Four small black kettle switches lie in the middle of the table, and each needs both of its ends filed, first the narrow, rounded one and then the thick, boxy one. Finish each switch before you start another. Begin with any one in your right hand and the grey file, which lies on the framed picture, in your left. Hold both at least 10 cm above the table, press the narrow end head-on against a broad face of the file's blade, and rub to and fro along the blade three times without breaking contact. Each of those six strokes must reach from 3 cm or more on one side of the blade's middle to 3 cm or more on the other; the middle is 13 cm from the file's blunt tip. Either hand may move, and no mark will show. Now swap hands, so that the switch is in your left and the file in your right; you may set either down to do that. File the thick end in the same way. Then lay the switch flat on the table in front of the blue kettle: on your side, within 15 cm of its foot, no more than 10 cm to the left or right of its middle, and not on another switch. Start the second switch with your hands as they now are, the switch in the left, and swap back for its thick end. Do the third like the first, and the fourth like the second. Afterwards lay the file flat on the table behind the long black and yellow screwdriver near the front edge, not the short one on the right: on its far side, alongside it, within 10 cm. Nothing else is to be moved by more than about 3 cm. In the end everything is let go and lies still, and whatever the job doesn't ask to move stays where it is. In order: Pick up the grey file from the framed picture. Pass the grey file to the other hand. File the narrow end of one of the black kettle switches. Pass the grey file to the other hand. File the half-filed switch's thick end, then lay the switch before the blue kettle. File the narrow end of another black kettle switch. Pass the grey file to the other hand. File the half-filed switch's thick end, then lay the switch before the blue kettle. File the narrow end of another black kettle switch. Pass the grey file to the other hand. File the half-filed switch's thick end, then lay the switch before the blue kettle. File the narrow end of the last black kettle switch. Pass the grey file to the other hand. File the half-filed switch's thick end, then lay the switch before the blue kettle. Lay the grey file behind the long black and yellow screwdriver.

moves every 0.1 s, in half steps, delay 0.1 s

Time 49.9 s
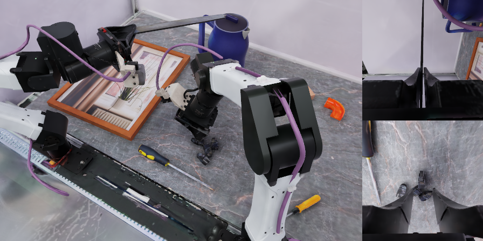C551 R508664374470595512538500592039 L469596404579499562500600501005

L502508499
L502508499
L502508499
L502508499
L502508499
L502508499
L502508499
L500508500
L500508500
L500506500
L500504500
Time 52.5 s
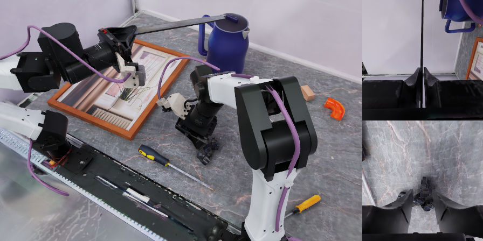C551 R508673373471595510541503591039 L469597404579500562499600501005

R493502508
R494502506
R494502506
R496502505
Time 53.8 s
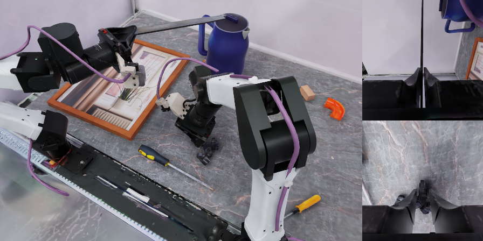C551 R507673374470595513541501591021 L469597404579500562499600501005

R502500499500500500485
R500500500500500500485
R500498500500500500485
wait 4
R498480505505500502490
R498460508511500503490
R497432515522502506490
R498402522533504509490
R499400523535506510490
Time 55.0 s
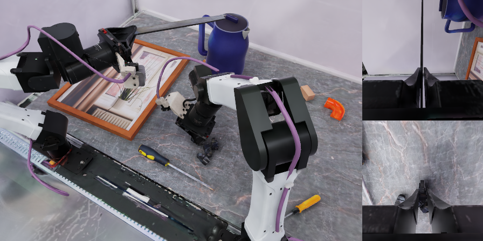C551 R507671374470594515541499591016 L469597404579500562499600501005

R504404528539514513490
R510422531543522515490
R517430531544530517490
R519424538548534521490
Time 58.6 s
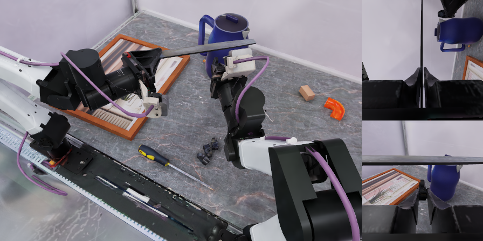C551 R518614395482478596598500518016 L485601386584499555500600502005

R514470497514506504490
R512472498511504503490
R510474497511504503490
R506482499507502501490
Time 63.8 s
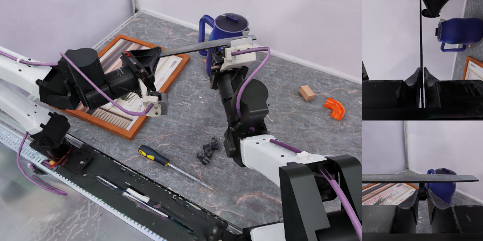C551 R515603392480471594598494519016 L485600386583498555502600501005

R416512476498476497490 L502508499
R412512473498476497490 L502508499
R417512475497476499490 L502508499
R418510472495474507490 L503508498
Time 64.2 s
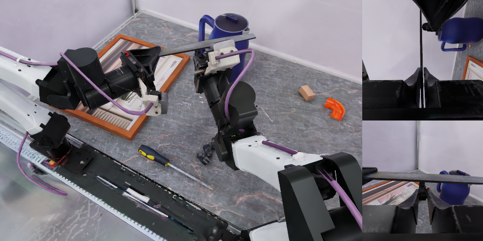C551 R504603389471471591596494529016 L484600387583498556502600501005

R423508472493472516490 L503508498
R445506480489476522490 L503506498
R471506489489482526490 L503506498
R515504506491496521490 L503504498
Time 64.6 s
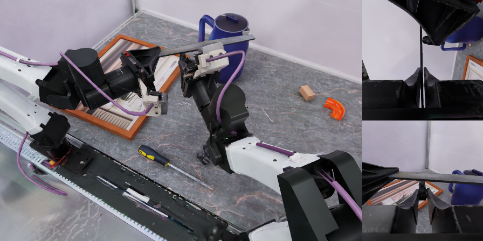C551 R497604387465472589593500537016 L484600387583498556501600502005

R544504517495506516490 L503504498
R546504518497510511490 L503504498
R574502526498520508490 L503502498
R595500532499532507490
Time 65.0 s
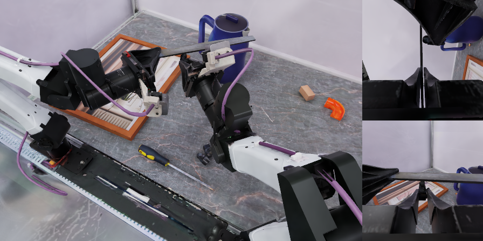C551 R498605387462474589591506541016 L485601387583499556500600502005

R597498531501532506490
R602496528504536507490
R606496526503538505490 L497498502
R599496523503536505490 L497498502
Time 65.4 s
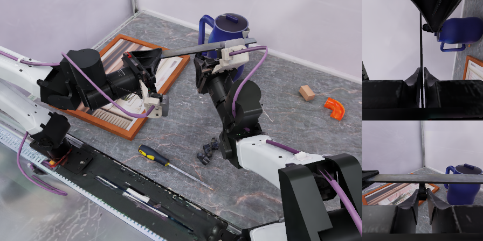C551 R508605391470474592594506533016 L485601386584499555499600502005

R605496520503540498490 L497498502
R604498518506542490490 L495498503
R580498513508536482490 L495498503
R555498508509532475490 L495498503
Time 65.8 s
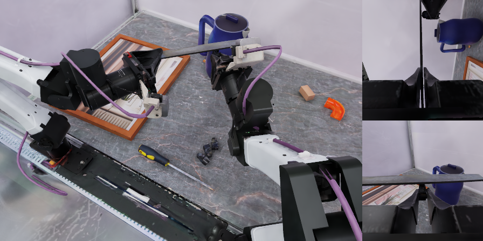C551 R519605393479474594597503523016 L485601386584499554499600502005

R503500501507516480490 L495498503
R469500494504506486490 L495498503
R468500495503502494490 L496500505
R443500488503492496490 L497500504
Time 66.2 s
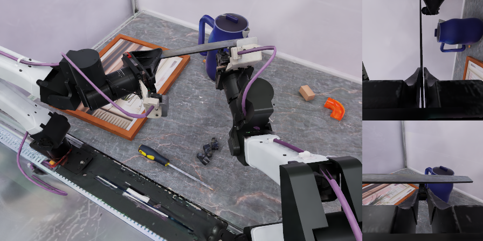C551 R520605393482473595598494517016 L485601386584499555500600502005

R427500483503484498490
R426500482502482499490
R416500476502478499490 L503500498
R414502472502476499490 L505500497
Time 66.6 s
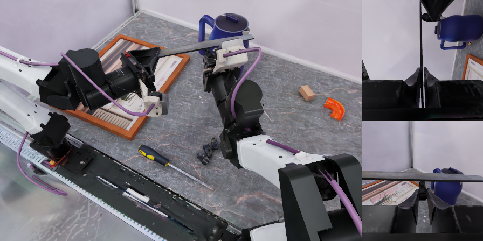C551 R511605392476473593597493523016 L484601387582499557500600502005

R419502474502478499490 L506500494
R415500470501474506490 L508500493
R413500466498470513490 L508500493
R432500472494472522490 L508500493
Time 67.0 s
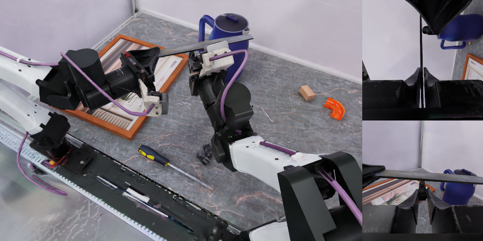C551 R501605389468473591595494531016 L484601387582499557500600502005

R453500481490476528490 L508500493
R500500500493492524490 L506500494
R535500513495504519490 L506500494
R537500514498506513490 L505500497
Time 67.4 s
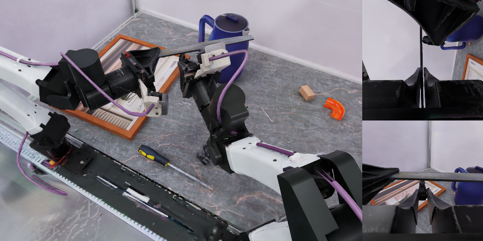C551 R497605387464473590592504538016 L484601387582499557500600502005

R560500522499514510490 L504500495
R584498527500526509490
R589498528501528506490
R598498528501534506490
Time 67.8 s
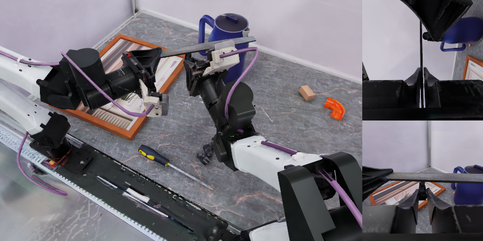C551 R502605389465474590592506538016 L485601386584499555500600502005

R604498527501536506490 L497500502
R595500523501534506490 L495500503
R604500522503538501490 L496500505
R606500519504540495490 L494500506
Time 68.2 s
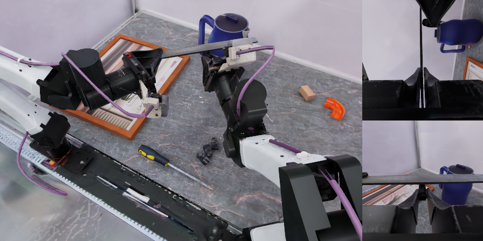C551 R512605392474473593596506529016 L485601386584499554500600502005

R591500516505538484490 L494500506
R570502511507536476490 L494500506
R515502503505520477490 L494500506
R477502496505508484490 L494500506
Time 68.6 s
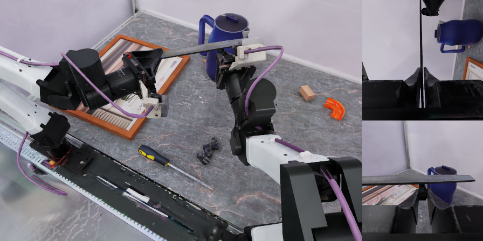C551 R521604393481473594598498519016 L485601386584499554500600502005

R447504491504498491490 L495500507
R422504484502488495490 L497500506
R427504483503484496490 L498502505
R422504479501480497490
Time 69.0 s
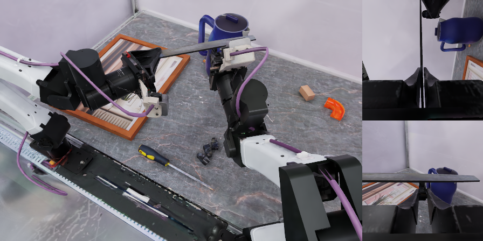C551 R515604392479473594598494520016 L485601386583499556500600502005

R416502476502478499490 L505502497
R417502475502478499490 L506502494
R410502470500474504490 L506502494
R410502465499470507490 L506500494
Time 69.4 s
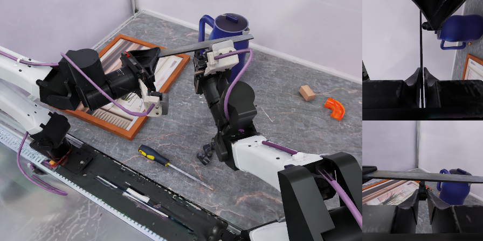C551 R505605390471473592596494528016 L484601387582499557500600502005

R424500471499474507490 L506500494
R441500476495476516490 L506500494
R458500482491478525490 L506500494
R491498496492488527490 L506500494
